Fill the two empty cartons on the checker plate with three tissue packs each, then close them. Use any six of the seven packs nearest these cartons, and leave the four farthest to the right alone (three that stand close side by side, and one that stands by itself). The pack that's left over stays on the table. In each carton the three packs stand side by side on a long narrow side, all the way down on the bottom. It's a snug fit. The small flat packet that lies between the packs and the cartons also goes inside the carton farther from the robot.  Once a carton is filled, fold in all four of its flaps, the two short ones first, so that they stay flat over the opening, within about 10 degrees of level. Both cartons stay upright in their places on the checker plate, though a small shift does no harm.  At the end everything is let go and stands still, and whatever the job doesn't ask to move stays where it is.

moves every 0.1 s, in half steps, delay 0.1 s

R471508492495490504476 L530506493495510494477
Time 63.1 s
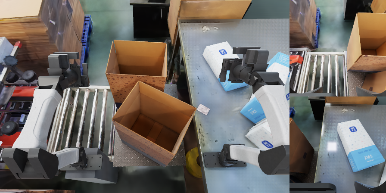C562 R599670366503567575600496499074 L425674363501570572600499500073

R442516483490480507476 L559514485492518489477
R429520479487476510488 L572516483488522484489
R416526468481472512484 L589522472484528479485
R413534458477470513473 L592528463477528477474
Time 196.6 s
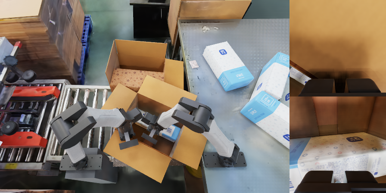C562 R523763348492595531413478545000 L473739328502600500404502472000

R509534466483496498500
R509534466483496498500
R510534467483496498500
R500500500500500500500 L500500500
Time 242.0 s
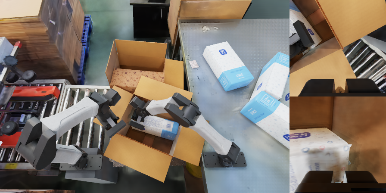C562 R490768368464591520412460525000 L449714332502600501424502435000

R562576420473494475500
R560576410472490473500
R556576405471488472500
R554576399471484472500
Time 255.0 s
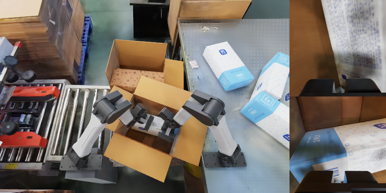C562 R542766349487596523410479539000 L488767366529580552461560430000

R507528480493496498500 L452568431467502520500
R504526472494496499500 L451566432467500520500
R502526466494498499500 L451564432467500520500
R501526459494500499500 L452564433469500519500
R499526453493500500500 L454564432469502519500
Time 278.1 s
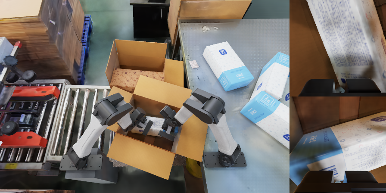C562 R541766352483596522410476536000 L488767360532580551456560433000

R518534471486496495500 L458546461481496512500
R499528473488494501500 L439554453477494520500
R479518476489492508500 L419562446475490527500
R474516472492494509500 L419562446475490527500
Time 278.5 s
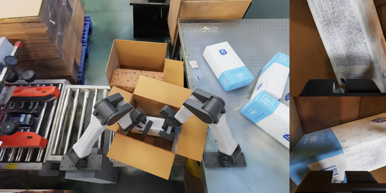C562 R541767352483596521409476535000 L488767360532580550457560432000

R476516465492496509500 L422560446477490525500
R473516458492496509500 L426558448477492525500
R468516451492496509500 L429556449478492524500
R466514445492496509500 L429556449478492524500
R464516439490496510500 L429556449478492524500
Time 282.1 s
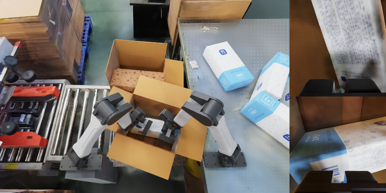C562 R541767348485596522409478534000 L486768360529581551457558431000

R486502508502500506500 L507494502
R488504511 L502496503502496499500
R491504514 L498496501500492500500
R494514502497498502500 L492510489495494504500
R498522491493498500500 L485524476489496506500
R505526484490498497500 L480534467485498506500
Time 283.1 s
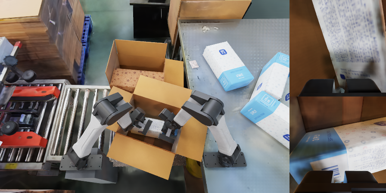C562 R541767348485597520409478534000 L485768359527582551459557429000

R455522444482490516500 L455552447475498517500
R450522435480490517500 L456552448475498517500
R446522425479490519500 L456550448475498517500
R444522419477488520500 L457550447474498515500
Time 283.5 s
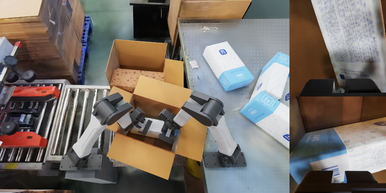C562 R540767347485597521409479535000 L484768359526582550458557429000

R442522413474486519500 L459550449474498515500
R470526437480492510500 L470540457478498511500
R500528460486498501500 L482532466483500508500
R502528466487498502500 L484530469485500506500
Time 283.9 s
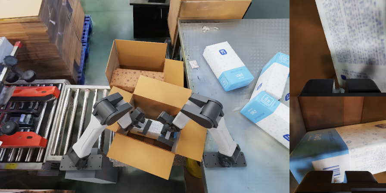C562 R540767344486597521408480535000 L484768359526583550459556428000

R503532458483496500500 L484524469488500507500
R509536448479496499500 L486520468489500506500
R509536448477496500500 L483518458488500507500
R506534445476496501500 L480518447488500507500
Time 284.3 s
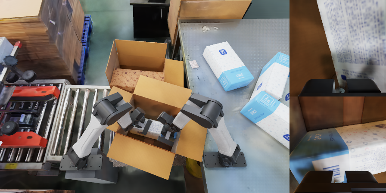C562 R540767344486597521408480535000 L484768359526583550460556428000

R506534445476496501500 L478516441488502507500
R505534444474496502500 L474518432486502508500
R502530453480496503500 L478524444486504508500
R499526463484496502500 L481526459488504507500
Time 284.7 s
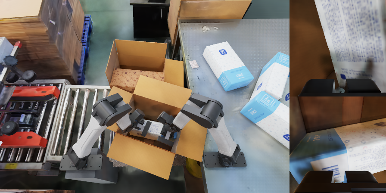C562 R539767343485597519409479535000 L482768355525584549460555426000

R474522449478492511500 L474532459484502509500
R449520436473486521500 L462540453481502514500
R448520434473486521500 L462540453481502514500
R447520427473486521500 L465538451480502513500
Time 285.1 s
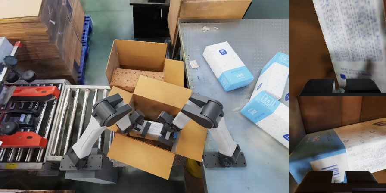C562 R539767343484597518409478534000 L482768354524584548460554426000

R445518421471486522500 L468536451478502514500
R443518415470486523500 L468536451478502514500
R441520412470486523500 L468536451477502513500
R439520413470486523500 L468536451477502513500
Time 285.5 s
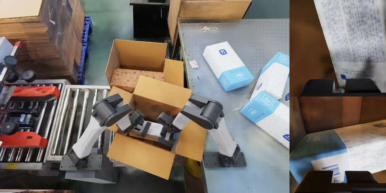C562 R538767341484597518408479534000 L482769354524585548460553425000

R438518414468486524500 L468536451477502513500
R439518423470486523500 L469536453478502514500
R440518435473486523500 L468536454480502513500
R457518450479490519500 L482524466484502509500
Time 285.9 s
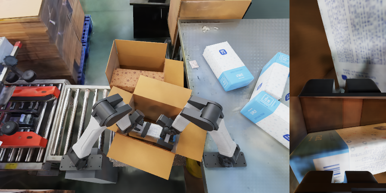C562 R537767338484597516408479534000 L481769354524585547460553425000

R471516462482494513500 L491516474489502506500
R478514471486496511500 L498508484492504503500
R485514476489498508500 L502506486494504502500
R487514477490498507500 L503504488494504502500
R484510482492498509500 L505500494497504500500
R482508486492498509500 L509498498
R480506490493498510500 L511496502499504498500
R480506493494498512500 L513492508502504499500
R478504497494498512500 L514490509
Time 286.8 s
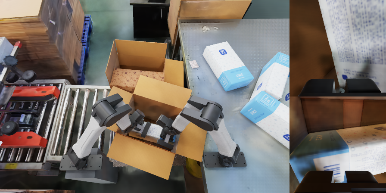C562 R538767338484598516408480534000 L482769354524585547460552425000

R476502501497498512500 L517488512503504498500
R476500501497496512500 L518488514504504495500
R477502500496496511500 L517488512504504495500
R476502498497496510500 L518488511504504495500
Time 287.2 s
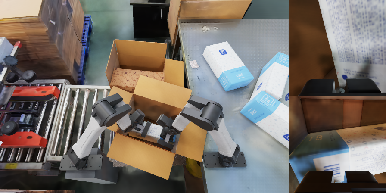C562 R538767338484598515408480535000 L482769354523586546460552424000

R478502497497498510500 L518488511504504495500
R479502496497498510500 L518488511504504495500
R479502496497498510500 L518488511504504495500
R479502496497498510500 L518488511504504495500
R479502496497498510500 L517488512504504495500
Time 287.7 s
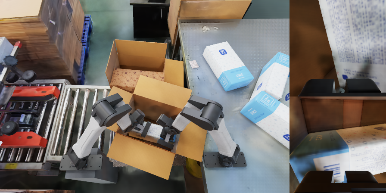C562 R538767338484598515408480534000 L482769354523586546460551424000

R479502496497498510500 L516488511504502495500
R481502494497498510500 L516490511504502495500
R479502496497498510500 L516490511505502494500
R479502496497498510500 L514490509505502494500
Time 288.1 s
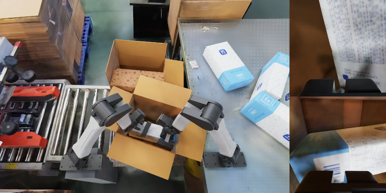C562 R538767338484598515408480534000 L482768354523586546460551424000

R478502497497498510500 L514490509505502494500
R479502496497498510500 L514490509504502495500
R479502496497498510500 L514490509504502495500
R479502496497498510500 L513492508504502495500
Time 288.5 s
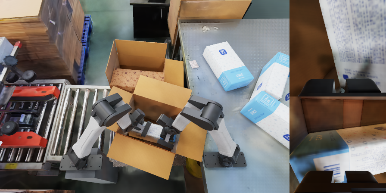C562 R538767338484598515408480535000 L482768354523586546459551424000

R479502496497498510500 L512492509505502496500
R479502496497498510500 L510492507505500496500
R479502496497498510500 L509494508505500496500
R479502496497498510500 L508494507
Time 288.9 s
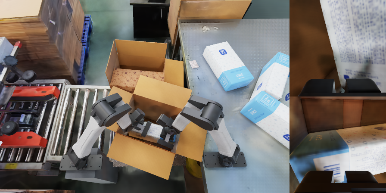C562 R538767338484598515408480535000 L482768354524586546459552425000

R479502496497498510500 L506496505
R479502496497498510500 L504496502
R479502496497498510500 L501498502
R479502496497498510500
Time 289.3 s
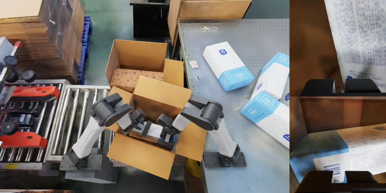C562 R538767338484598515408480535000 L483767355525585547460553426000

R479502496497498510500
R490482497500500507500 L496502495497498502500
R500462497502504506500 L494502489494496505500
R486458485502502509500 L492504489494496505500
R469460479502500513500 L489506488492496506500
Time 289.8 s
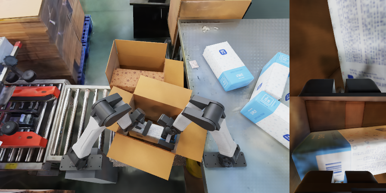C562 R541766336487598512408483535000 L484767356526584548460554426000

R440474498507498520500 L484510485492496506500
R422480519513498528500 L482512483490496507500
R431492528512498526500 L480512483490496507500
R441504525511500522500 L478512481492496509500
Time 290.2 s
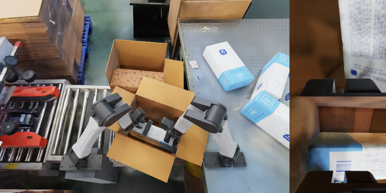C562 R544766330491599507407489536000 L485766356527584548461555426000

R452510516507500520500 L471520469487496510500
R462514506504500515500 L464528459485498514500
R461510505502498516500 L456534448480498517500
R461508505502498516500 L448540439476498518500
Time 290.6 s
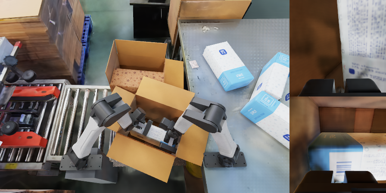C562 R544767330491599506407490536000 L484767355525586545460552424000

R458508501500498517500 L450536435478498517500
R457506500499498516500 L450534430476496515500
R457506500498498517500 L445534421475496517500
R457506500498498517500 L443536418473496518500
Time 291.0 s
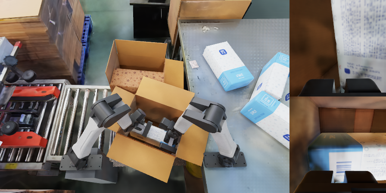C562 R544767329491599505407490536000 L483767352524587543461550422000

R457506500499498516500 L444534419470496517500
R458504501499498516500 L447532420466496518500
R461504505502498513500 L449534433470498517500
R463504508504498512500 L451534445476500518500
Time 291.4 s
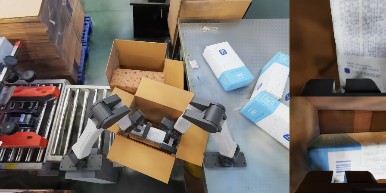C562 R543767328489599502407489536000 L482767348522589540462545419000

R460500513507498512500 L466526468485502514500
R459498516508498514500 L476520481490502510500
R458494517508498514500 L482514493493502508500
R457492520509498516500 L490510500496502505500
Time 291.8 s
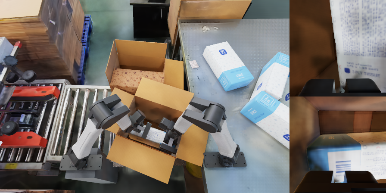C562 R543767328490599502407490536000 L481767348522589539462545419000

R457492520509498516500 L493510500496504505500
R453486523510498517500 L495508504
R449482526513498518500 L496508505
R446478528514498519500 L498508507500502503500
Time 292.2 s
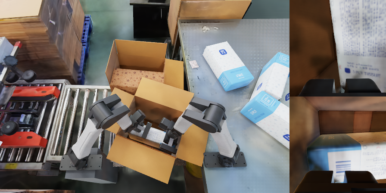C562 R543767328490599502407490536000 L482767348521590539462544419000

R441474532516498521500 L499508508
R438470534517498522500 L500506510
R435466537517498522500 L501506512
R433464538518498524500 L498508511
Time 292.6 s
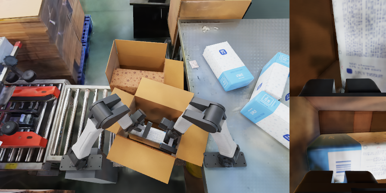C562 R543767328490599502407490536000 L483766349521590539462544419000

R435464540518498524500 L495510506
R433464538518498524500 L492512503
R433464538518498524500 L493512500
R433464538518498524500 L493512500
